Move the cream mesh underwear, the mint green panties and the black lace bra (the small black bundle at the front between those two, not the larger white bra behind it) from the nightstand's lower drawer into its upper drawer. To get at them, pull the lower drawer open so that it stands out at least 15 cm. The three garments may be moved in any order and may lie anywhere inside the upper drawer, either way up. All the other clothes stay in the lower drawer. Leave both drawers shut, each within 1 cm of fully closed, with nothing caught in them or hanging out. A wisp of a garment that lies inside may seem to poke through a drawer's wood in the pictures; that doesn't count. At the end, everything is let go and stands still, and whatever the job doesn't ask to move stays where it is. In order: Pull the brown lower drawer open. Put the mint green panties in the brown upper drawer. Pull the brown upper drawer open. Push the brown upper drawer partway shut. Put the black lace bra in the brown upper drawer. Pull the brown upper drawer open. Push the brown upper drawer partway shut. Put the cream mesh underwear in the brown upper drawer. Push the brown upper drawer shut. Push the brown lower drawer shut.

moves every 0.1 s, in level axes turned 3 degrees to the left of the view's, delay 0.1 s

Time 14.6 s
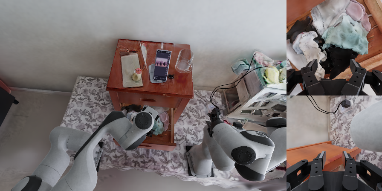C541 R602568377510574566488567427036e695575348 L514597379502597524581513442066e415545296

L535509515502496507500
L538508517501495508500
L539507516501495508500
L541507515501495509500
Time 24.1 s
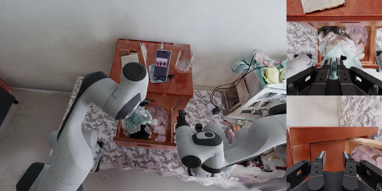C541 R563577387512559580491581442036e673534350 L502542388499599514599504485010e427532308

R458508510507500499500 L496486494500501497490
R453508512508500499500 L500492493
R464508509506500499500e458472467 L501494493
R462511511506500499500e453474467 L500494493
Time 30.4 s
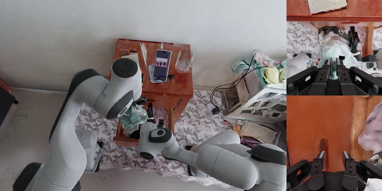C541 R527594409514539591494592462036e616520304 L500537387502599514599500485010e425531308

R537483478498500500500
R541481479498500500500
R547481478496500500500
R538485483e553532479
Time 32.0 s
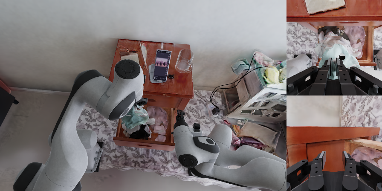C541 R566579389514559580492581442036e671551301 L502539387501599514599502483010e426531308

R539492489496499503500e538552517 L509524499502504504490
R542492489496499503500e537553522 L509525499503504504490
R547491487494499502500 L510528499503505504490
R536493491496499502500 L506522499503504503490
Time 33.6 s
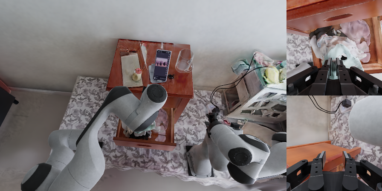C541 R601570377511574567492567427036e694581329 L514563387490597520594516470010e429534305

R512494500501502503500 L499506500502501501490
R513494500501502503500e503503532 L499506500
R512495500501503503500e502502532 L499505500
R509495501501503503500 L498504500
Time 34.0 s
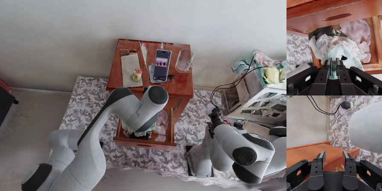C541 R603570376511575566492566426036e696581337 L514565387489597521594517469010e429535305

R505496502502502503500 L498502501
R504496503502503503500 L498501501
R504496503502504502500 L498501500
R505496503502504502500 L497501500
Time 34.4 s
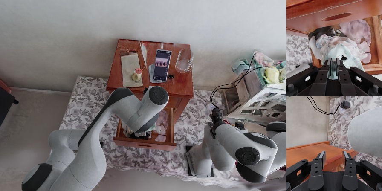C541 R604570376509575565492566425036e696580343 L515565387489597521593517469010e429535305

R504496502502503502500 L497501500
R503497501 L498500500
R502499500
hold
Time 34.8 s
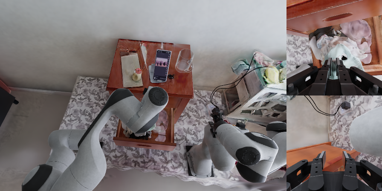C541 R605569376510574566489567427036e696580343 L514566387489597522593518469010e429535304

hold
hold
hold
hold
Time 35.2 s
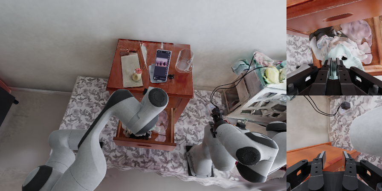C541 R605568376510574566488567427036e696581343 L514566387489597523593518469010e429536304

hold
hold
hold
hold
hold
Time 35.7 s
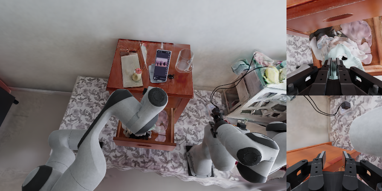C541 R605568376510574567488567427036e696581343 L514565387489597523593518469010e429536304

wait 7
L514504500501501501490
L529508501502501501490
L529508501
L537510502503499501490
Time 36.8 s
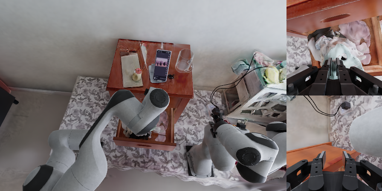C541 R605569376510574567488567427036e696581343 L517567387490597524593518468010e431536304

L543510503503498501490
L536506502503498501490
L535512502502498501490
L534517502502499500490
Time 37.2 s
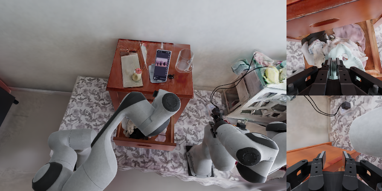C541 R605569376510574567489567427036e696581343 L526571388488596527592520468010e437536306

L532525502
L529532502502500500490
L525535501
L522536500
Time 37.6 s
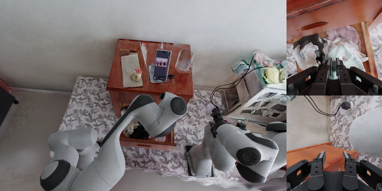C541 R605569376510574567489567427036e696581343 L534579389489595528592521467010e442537307

L519537499500499500490
L515541497
L513546495497498502490
L512549495497498503490
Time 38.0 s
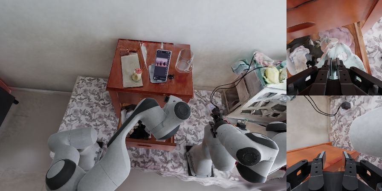C541 R605569376510574567489567427036e696581343 L541585388491595530592520465010e445538307

L512551495497498503490
L512554494496497503490
L509560492495497504490
L505564492494496505490
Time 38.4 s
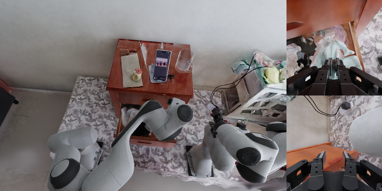C541 R605569376510574567488567427036e696581343 L546590387494595530592517464010e447539308

L497559495495496506490
L492554500496495506490
L489555501495495506490
L489558500495495507490
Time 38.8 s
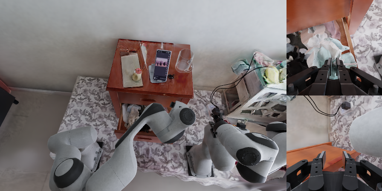C541 R605569376510574567488567427036e696581343 L551594385495596528591515462010e449540308

L487558500495495507490
L486560500495495508490
L484562499495495508490
L483564498495495508490
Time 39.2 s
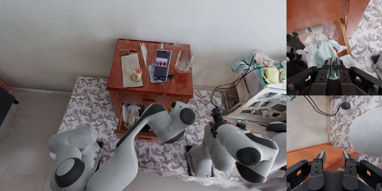C541 R605569376510574566489567427036e696581343 L553595385497596528591514462010e450540308

L482565498494495509490
L480565498494494509490
L478565497494494510490
L476565497494494510490
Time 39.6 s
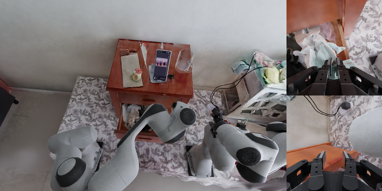C541 R605569376510574566489567427036e696581343 L555596385499596528591512461010e450540309

L475565497494494511490
L475565497494494511490
L475564497494494511490
L475564497495494511490
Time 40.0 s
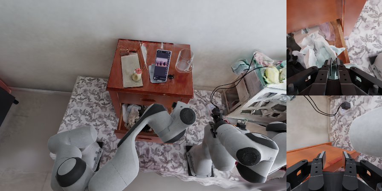C541 R605569376510574567489567427036e696581343 L555596385499596527592512462010e450540309

L475564497495495511490
L475564497495495511490
L474564497495494511490
L474564497495494511490
L500500500500500500490
hold
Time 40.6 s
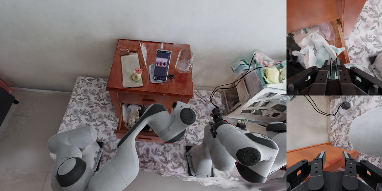C541 R605569376510574567488567427036e696581343 L555596385500596527592511462010e451540309

L499502498
L499506496
L499507496
L499507496
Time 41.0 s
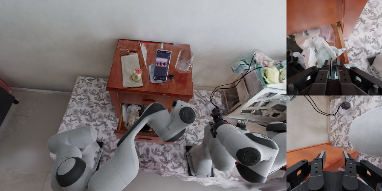C541 R605569376510574567488567427036e696581343 L555594386501596528592510462010e450540309

L499507496
L499507496
L499506496
L499506496
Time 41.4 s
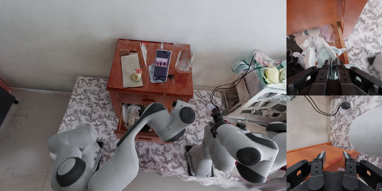C541 R605569376510574567488567427036e696581343 L555594385501596528592510462010e450540309

L499506496
L499506496
L497502496
L496497495499499503490
L494492495499499504490
L493487494499498504490
L491482494498498504490
L490478494498497504490
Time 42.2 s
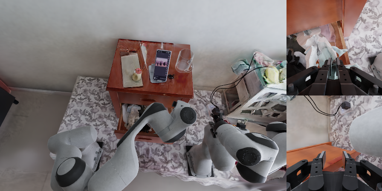C541 R605569376510574567488567427036e696581343 L555593385499596528592512461010e450540309

L489474494498497504491
L487470495499497503491
L486467496500497503491
L484465496500497503491
